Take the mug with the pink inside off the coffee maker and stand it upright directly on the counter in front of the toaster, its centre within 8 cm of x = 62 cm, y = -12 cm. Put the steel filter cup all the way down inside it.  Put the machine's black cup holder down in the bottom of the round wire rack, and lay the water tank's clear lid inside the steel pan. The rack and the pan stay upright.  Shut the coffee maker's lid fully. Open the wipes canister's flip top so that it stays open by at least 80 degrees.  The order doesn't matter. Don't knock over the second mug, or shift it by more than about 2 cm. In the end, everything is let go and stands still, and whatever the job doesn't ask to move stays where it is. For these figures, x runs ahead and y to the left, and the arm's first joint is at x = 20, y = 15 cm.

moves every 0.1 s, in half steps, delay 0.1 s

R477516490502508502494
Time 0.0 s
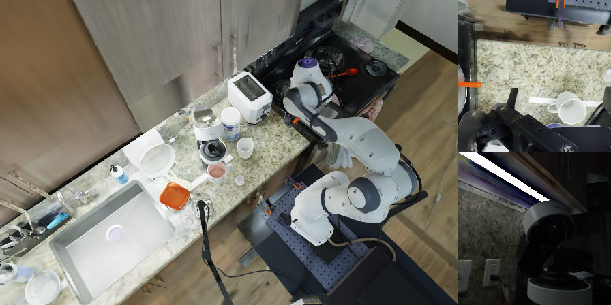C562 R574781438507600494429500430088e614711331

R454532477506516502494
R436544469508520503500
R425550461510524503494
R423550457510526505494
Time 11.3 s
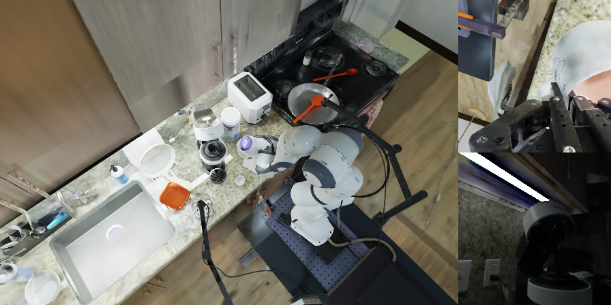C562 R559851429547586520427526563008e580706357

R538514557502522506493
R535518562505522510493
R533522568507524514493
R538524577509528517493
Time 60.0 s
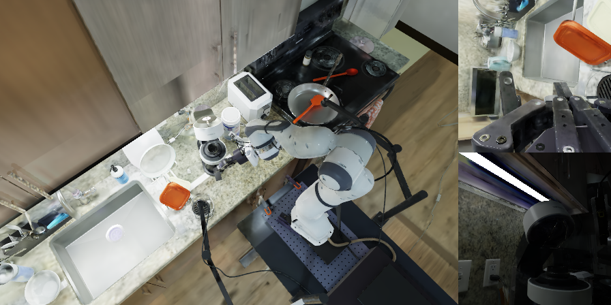C562 R479811398412538471526589537002e592705350

R528364576552510524498
R526364578550512524498
R524366580550512524500
R520366585550512524500
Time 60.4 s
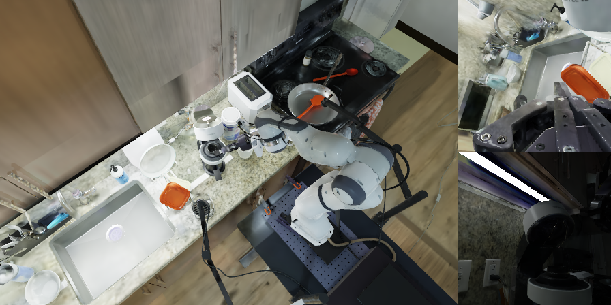C562 R482793408407533483519582554000e600706340

R518368589550514524500
R515372593550514524500
R511376595548514523500
R505384602548514521500
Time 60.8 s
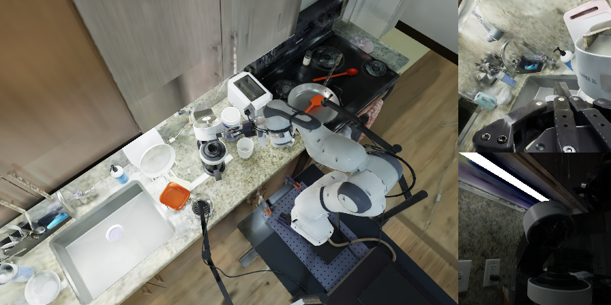C562 R484775421403525495514568572000e605708334

R500390608549514518500
R490428609545510509500
R478464610540508501500
R473492594530506496500
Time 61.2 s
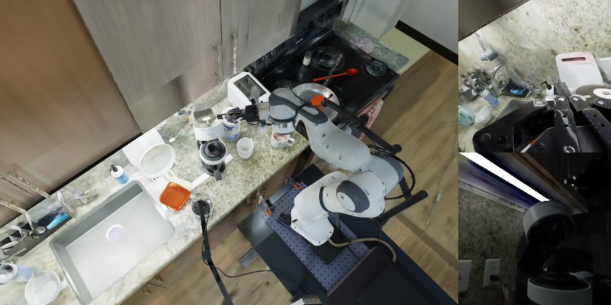C562 R485760435402519505514551585000e604708335

R466532581521504488500
R461560567513502481500
R462568553508500477500
R459576543506498475500
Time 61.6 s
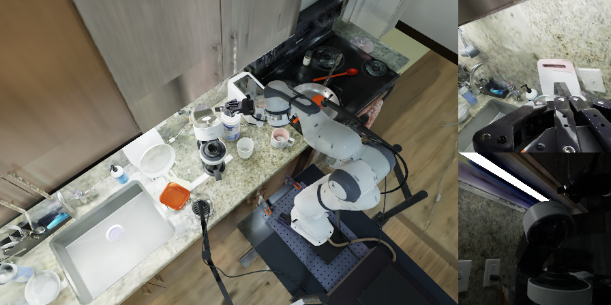C562 R482765446404525509519541589000e598706344

R459580539506498473500
R464570533506498477500
R476560506505498486500
R489552481503500492500
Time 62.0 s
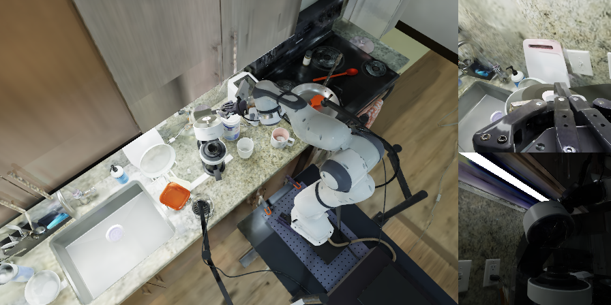C562 R478776450407536508522537590000e593705351

R501550460
R508550445
R513554435
R519560426
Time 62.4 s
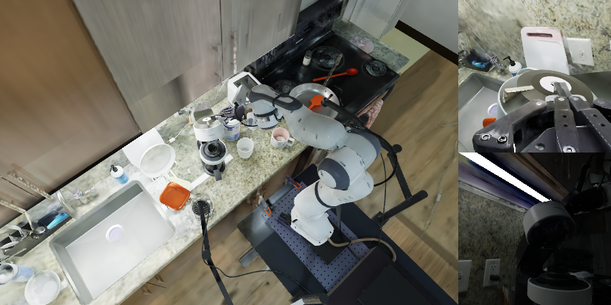C562 R478783446408537508522536590000e592705352

R520574420
R520582418
R519582426
R517582433
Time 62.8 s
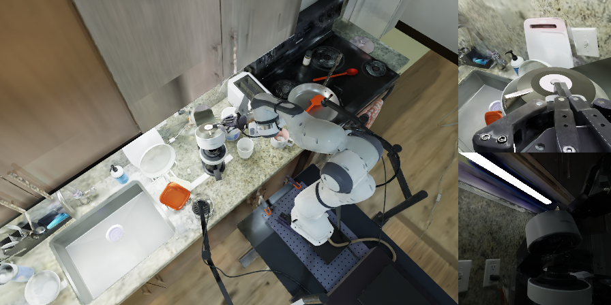C562 R480791438407537508522536590000e593705349

R516576443
R514570449
R511554461
R508550467
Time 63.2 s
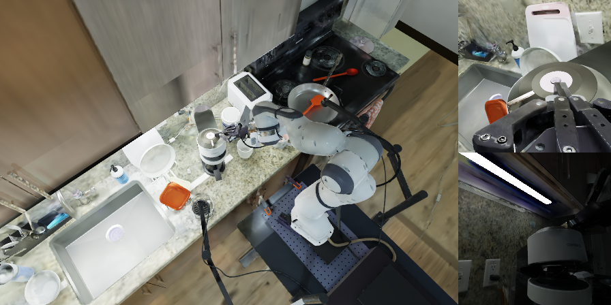C562 R482800432408537508523536591000e593705349

R504544472
R504542476
R502542476
R502540478
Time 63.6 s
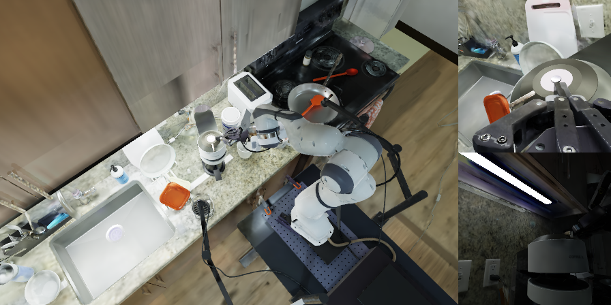C562 R482803431408538509523535591000e592705350

R503536480
R503536480
R503536480
R501532482
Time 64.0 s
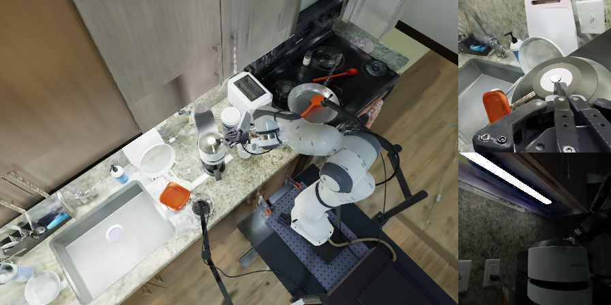C562 R483806430408538509523535591000e592705351

R501528484
R501524486
R501520486
R501518486
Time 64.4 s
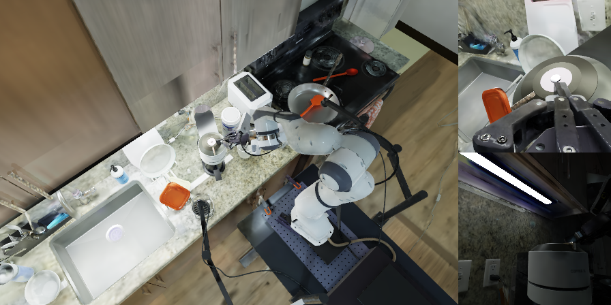C562 R483807429408538509523535591000e591705351

R499516488
R499510490
R499510490
R499510492
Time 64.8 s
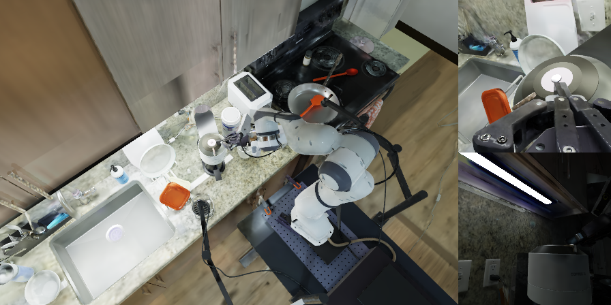C562 R483808428408537510523535591000e591705351

R501510492
R502510494
R502510494
R502510496
R502510496
R502510496
R504510496
R504510496
R504510496
R516488495
R530468494
R536460521492494503514
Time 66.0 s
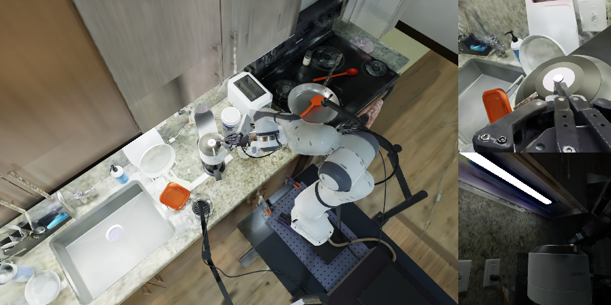C562 R483808428408537509523535591000e591705351

R540454551485492509505
R537452568485494511500
R527458594481496515500
R510464608479494518507
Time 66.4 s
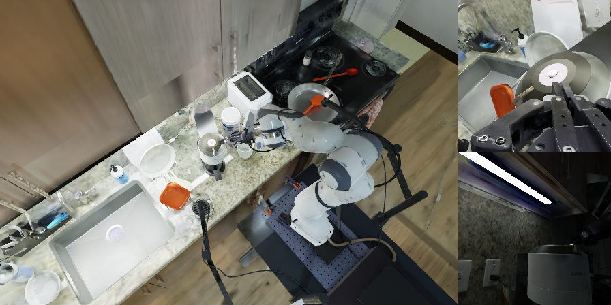C562 R488806431406535502517541589005e591705354

R499472620475492518507
R496478605481492513500
R496484611481492513506
R496482615479490514506
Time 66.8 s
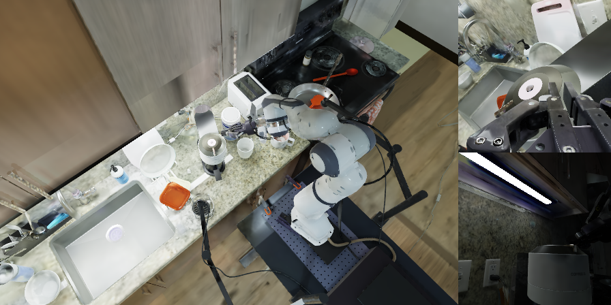C562 R489806442404528495510551585014e587706366

R499478624477488516500
R502478606483492511500
R504482610481490511507
R502482610479488512507
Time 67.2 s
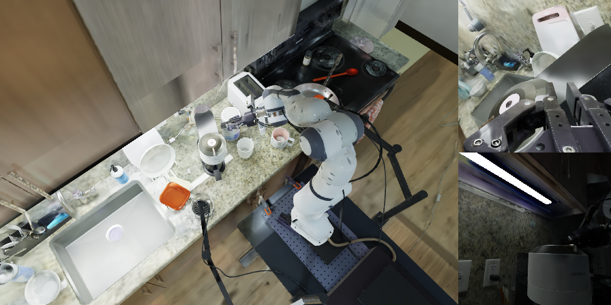C562 R488807453403521489503559580019e583710379

R503480622477486514500
R506480604483490509500
R508486608480490507506
R506488608478488506506
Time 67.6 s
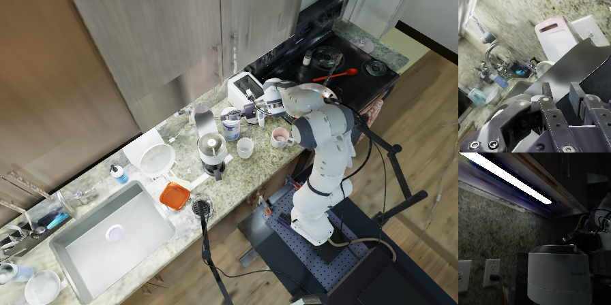C562 R488808466402512482495568573027e579718394

R505486618476484504500
R507486600482486501500
R505494602480486497505
R504498604475486494505
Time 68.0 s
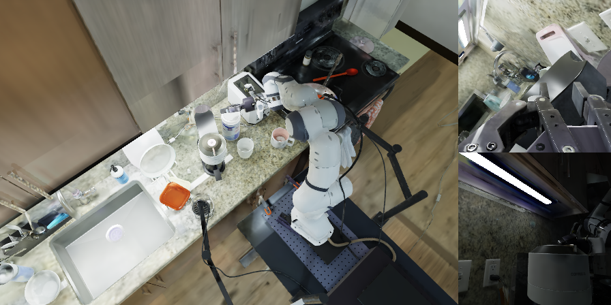C562 R487809477403506477489576564033e577727406

R502498610473484492500
R498508612469482484500
R496518613466480474500
R491524597467482464500
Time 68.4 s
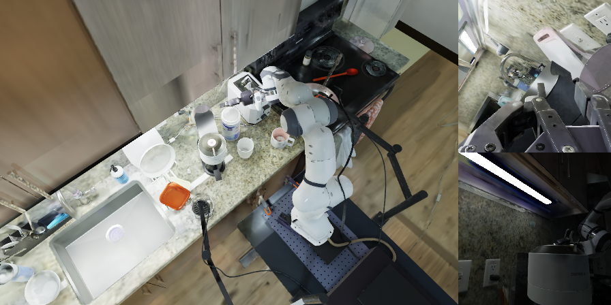C562 R486812487404505471489585552037e575736414

R488526581471482458500
R484526561474484452500
R484524549476484448500
R489508537487488459500
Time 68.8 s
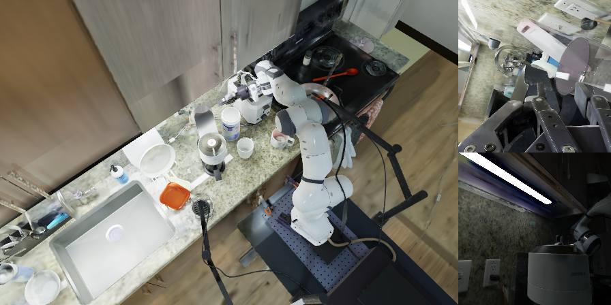C562 R483821496409518461504594535037e572748422

R490504535489490461500
R494504534491490463500
R499504536491492463500
R502496534494494470500
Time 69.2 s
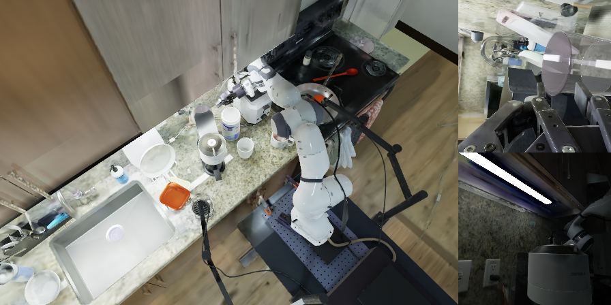C562 R480825497414527456515595529037e569753423

R502492530496494474500
R504492528496494474500
R504490528496494474500
R502490528496494472500
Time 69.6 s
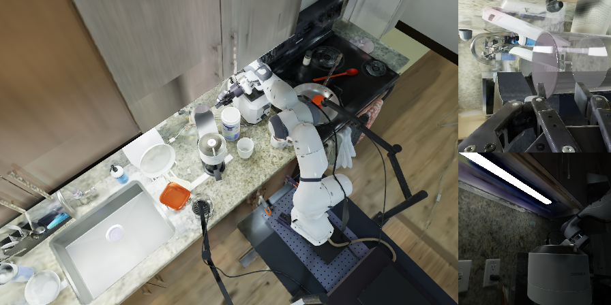C562 R479828498418533453524594524037e567759425

R500492528496494472500
R502488528498494476500
R506484526503496482500
R508480525505496486500
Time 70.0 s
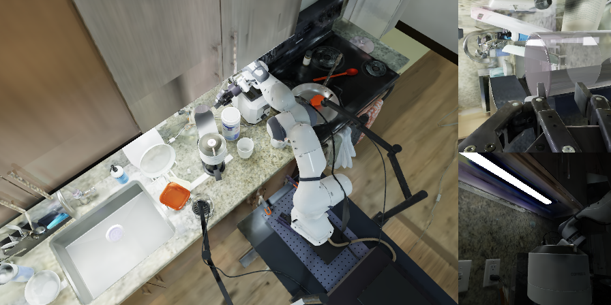C562 R478831499422537450530593520037e566763426

R512474523505498488500
R512472521505498488500
R511470519505498490500
R507472518505498492500
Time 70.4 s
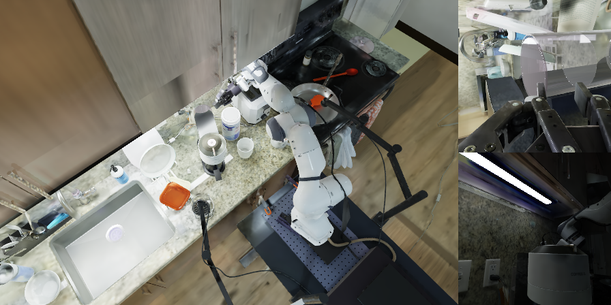C562 R479830500423539449533592521036e565765427

R503478512506500494500
R500490506
hold
hold
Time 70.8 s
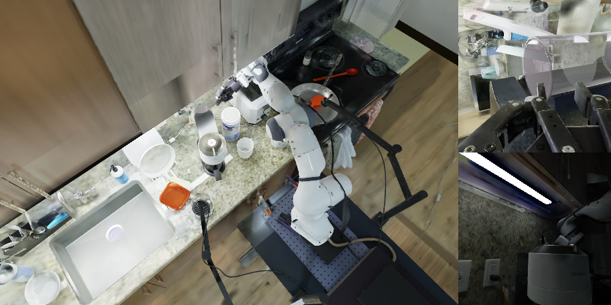C562 R479827502425543450536590523036e565765427

hold
hold
hold
hold
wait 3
